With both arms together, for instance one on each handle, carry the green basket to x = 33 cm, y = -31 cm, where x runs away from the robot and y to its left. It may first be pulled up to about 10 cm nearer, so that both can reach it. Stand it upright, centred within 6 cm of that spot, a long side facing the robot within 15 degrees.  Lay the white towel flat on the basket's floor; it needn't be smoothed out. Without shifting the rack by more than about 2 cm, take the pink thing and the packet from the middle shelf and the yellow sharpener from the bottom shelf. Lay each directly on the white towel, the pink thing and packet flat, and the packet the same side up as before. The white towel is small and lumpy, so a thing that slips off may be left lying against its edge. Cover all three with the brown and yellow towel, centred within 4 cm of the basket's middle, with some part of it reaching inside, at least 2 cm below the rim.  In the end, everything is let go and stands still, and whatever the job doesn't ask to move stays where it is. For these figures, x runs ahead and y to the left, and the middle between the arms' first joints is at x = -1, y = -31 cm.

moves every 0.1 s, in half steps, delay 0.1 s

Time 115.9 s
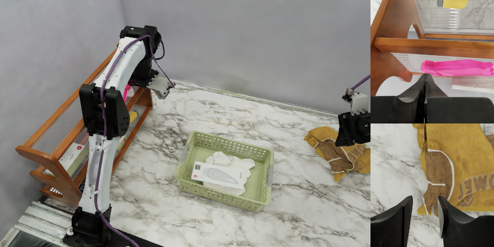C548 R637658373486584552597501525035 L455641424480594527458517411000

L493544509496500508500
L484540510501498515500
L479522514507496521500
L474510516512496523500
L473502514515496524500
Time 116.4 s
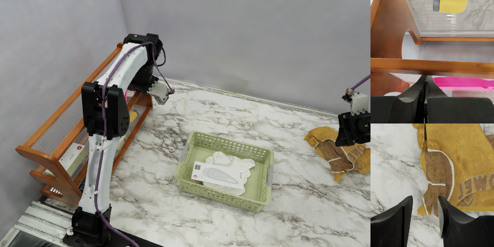C548 R637658373486584552597501525035 L453647426473593526458513410000

L470502512512496523500
L472502512512496521500
L473502514512496521500
L472502512512498521500
L484498508507498514500
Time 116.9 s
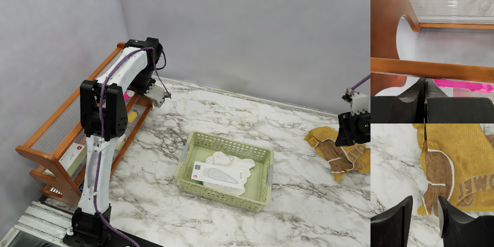C548 R637658373486584552597501525035 L448647427462587532458514410000

L494494502503500508500
L516484497499500498500
L531474491495502493500
L550464485493502486500
L568478476486504479500
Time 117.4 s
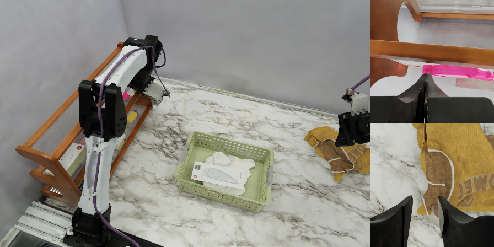C548 R637658373486584552597501525035 L449640428462585536457518411000

L572500464482504479500
L568506459485504480500
L557496444485504486500
L550486436484504491500
L536478426486506496500
